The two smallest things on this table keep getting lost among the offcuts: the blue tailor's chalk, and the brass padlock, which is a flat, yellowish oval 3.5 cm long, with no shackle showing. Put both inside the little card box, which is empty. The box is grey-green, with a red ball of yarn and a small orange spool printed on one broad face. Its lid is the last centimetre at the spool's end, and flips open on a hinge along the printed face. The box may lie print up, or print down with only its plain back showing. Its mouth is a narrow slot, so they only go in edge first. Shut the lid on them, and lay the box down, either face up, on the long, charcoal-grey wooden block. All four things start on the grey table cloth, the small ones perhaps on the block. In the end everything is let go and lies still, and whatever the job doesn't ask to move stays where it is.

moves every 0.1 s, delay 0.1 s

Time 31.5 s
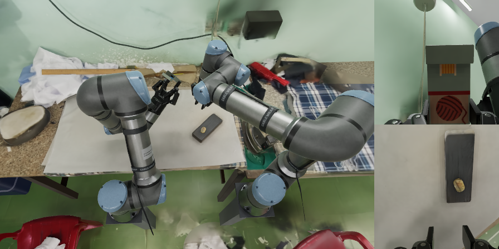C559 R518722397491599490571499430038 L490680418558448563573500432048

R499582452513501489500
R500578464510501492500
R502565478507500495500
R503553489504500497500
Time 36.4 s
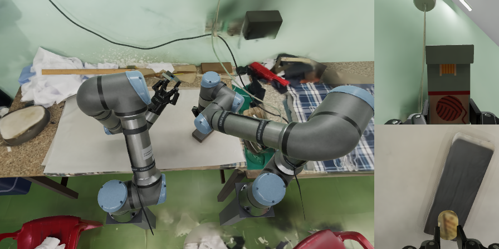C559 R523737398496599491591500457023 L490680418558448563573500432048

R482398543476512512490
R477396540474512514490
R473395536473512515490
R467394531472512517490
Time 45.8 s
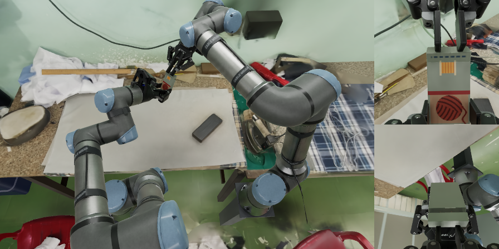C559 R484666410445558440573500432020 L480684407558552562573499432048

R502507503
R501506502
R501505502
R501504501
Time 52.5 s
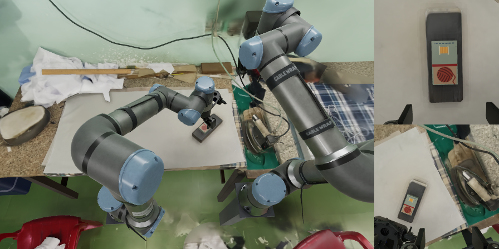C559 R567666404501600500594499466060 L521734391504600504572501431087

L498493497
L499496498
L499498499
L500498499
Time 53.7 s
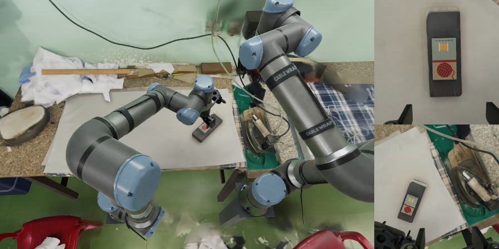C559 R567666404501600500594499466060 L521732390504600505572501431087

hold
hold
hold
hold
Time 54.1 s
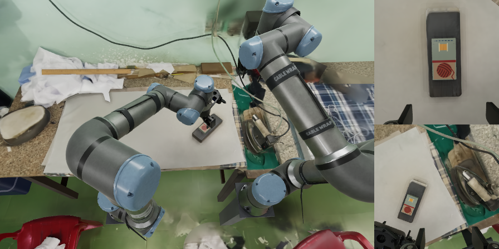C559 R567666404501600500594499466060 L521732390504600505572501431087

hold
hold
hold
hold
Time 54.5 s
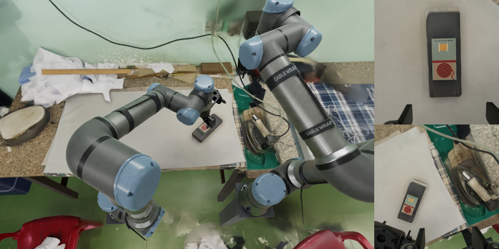C559 R567666404501600500594499466060 L521732390504600505572501431087

done
